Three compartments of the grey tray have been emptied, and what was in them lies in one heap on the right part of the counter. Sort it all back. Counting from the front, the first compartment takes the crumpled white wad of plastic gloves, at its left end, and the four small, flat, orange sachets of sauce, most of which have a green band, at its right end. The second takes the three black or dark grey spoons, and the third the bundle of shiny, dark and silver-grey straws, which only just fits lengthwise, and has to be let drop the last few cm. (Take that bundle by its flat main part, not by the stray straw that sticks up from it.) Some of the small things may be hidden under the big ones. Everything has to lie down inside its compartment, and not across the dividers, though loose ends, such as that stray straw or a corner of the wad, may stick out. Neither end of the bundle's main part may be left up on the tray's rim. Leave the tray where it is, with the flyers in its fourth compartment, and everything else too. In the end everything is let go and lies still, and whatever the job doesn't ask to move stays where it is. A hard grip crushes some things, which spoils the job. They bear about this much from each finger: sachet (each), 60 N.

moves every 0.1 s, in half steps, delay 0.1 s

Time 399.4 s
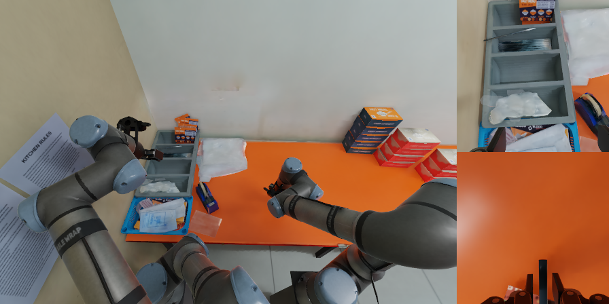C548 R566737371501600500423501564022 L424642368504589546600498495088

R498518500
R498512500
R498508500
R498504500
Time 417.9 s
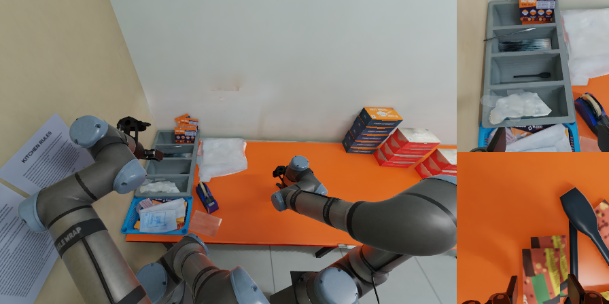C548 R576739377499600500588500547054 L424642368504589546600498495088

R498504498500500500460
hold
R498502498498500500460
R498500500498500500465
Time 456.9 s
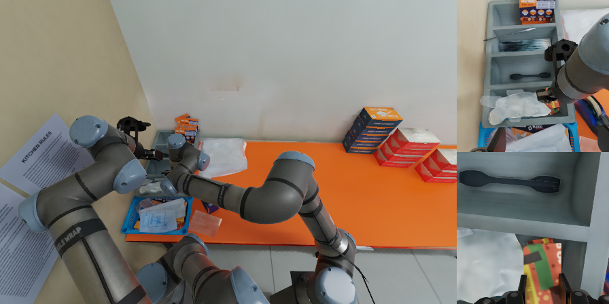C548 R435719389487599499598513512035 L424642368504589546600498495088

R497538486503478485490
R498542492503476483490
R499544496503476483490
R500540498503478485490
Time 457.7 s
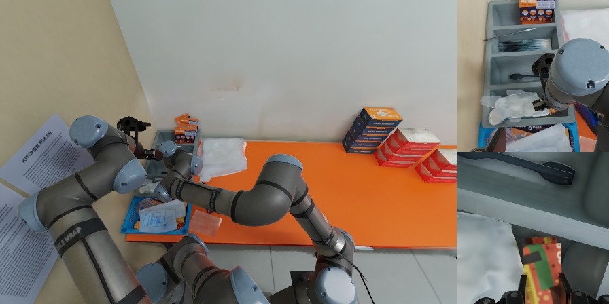C548 R435729387499600499596501528035 L424642368504589546600498495088

R498508500502500500514
R498504500500500500508
R498502500500500500508
R500502500500500500508
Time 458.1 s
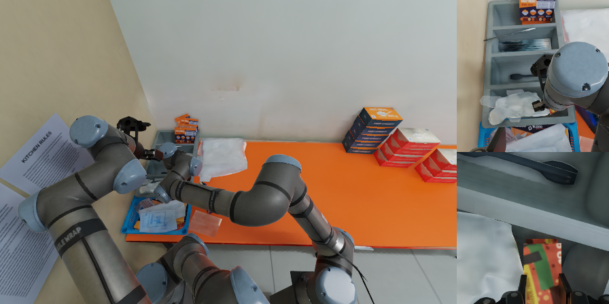C548 R435730387500600500596501529035 L424642368504589546600498495088

R500490502500500500508
R501476504
R501464506
R502452508
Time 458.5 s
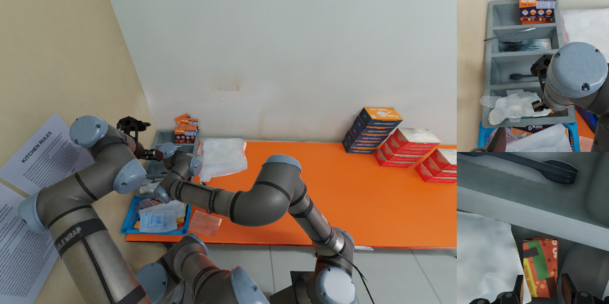C548 R435730387500600499596500529042 L424642368504589546600498495088

R500450508
R501450516500500502512
R502454522500500502512
R502454528500500502512
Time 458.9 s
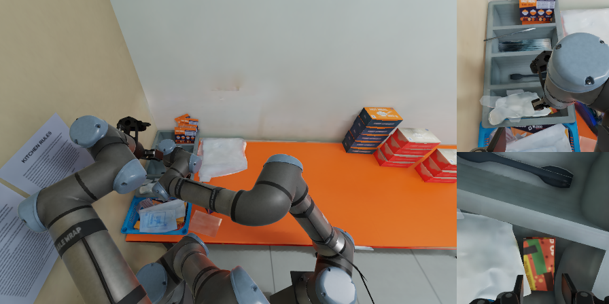C548 R435725388500600499596500529042 L424642368504589546600498495088

R502454530500500500512
R501464524500500500505
R501474516
R502486510
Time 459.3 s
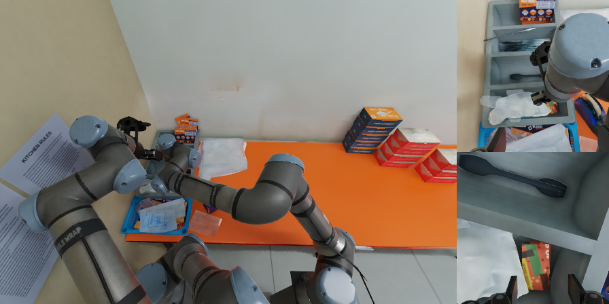C548 R435720391500600500596500529055 L424642368504589546600498495088

R501492506
R501496504
R501498504
hold
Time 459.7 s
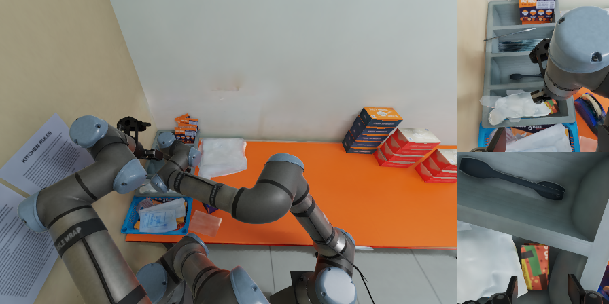C548 R435719391500600499596500529054 L424642368504589546600498495088

hold
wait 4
R505500503
R518500511500498500500
R540502525500494500500
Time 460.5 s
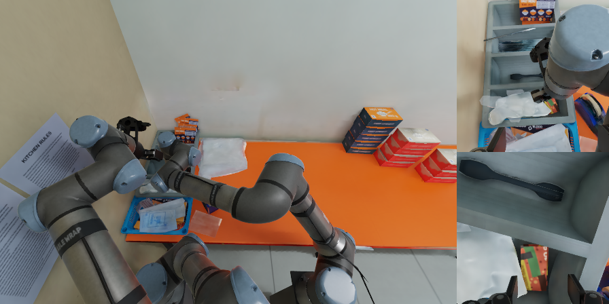C548 R436719392500600499596500529054 L424642368504589546600498495088

R569504539500488500500
R597502556502482502500
R628502570502476502500
R659504580502472502500
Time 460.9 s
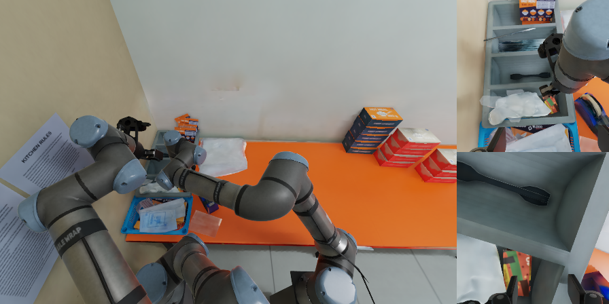C548 R443720396500600499594500533054 L424642368504589546600498495088

R687506584500468502500
R713508583500464500500
R735512581500460500500
R755514571500458500500
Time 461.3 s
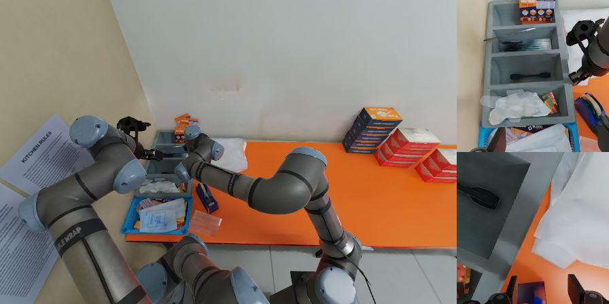C548 R464721406500600500589500545054 L424642368504589546600498495088

R700510549500466500500
R710512541500466502500
R722514528500462502500
R751518518500458502500
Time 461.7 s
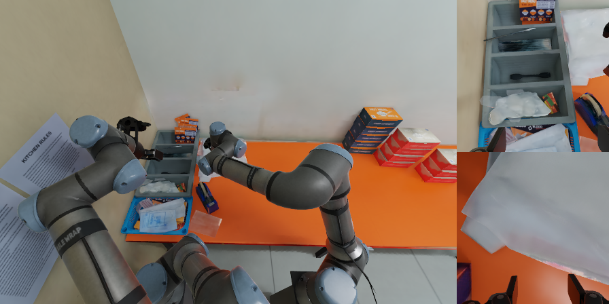C548 R491723414500600499581500559054 L424642368504589546600498495088

R700514510500466500500
R714516497500464500500
R722520486500464500500
R741522471500460500500
